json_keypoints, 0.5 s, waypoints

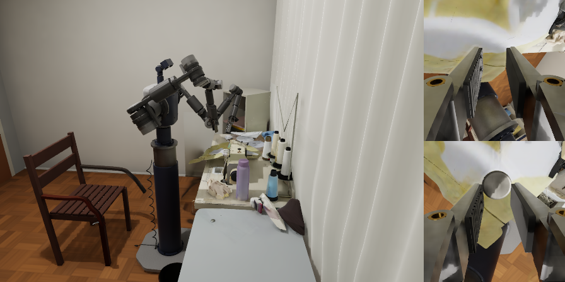R 354 40 269, 11 30 -95, 57 -80 -19, 24. L 433 233 200, -23 -60 -76, 35 -78 51, 21. Camera 531 -1772 849, -10 93 -34, 99 11 0
{"right": {"points": [340.4, 3.8, 382.5, 341.5, 57.7, 273.0, 366.6, 22.4, 264.7]}, "left": {"points": [460.4, 305.2, 291.6, 439.9, 216.9, 210.3, 425.5, 248.9, 189.5]}}

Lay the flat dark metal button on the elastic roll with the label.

{"right": {"points": [340.3, 3.6, 382.5, 342.9, 55.3, 272.6, 365.0, 24.3, 265.3]}, "left": {"points": [445.6, 199.6, 306.6, 399.5, 93.7, 267.9, 403.8, 113.6, 231.1]}}
